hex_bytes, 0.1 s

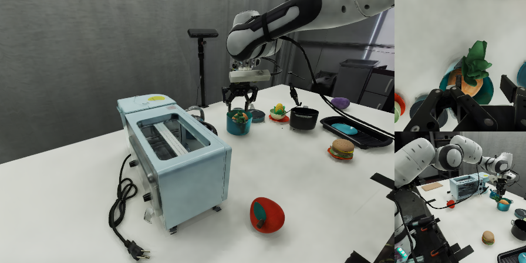R 161 331 742, 0 100 1, -100 0 -4, 63. Camera 458, -1 50 86, 100 2 0

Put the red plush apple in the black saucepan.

8938157C47FA80777F013
